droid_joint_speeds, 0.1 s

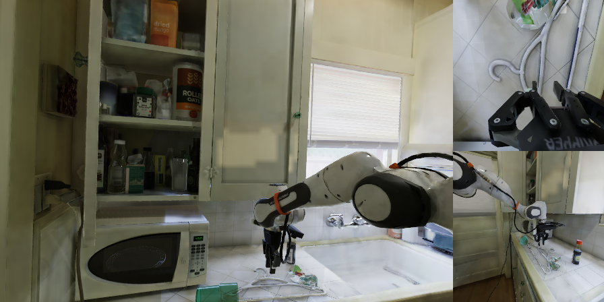R joints -7 42 -6 -80 4 126 -83, 734 -149 80, 6 -3 -100, -94 35 -7, 33. Camera 104 509 558, 83 -55 -1, -55 -83 4

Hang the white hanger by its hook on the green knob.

[-0.02, 0.01, 0.02, 0.02, -0.02, -0.01, 0.01, 0.60]
